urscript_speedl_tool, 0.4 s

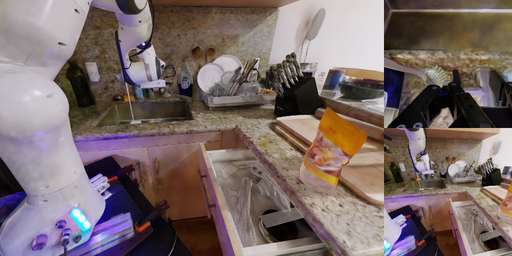R -238 256 1041, -5 76 64, -99 2 -10, 44. Camera 513, 0 46 89, 100 1 0

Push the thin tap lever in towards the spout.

speedl(in_tool([-0.203, -0.134, 0.063, 0.00, -0.32, 0.00]), a=5)
rq_move(255)
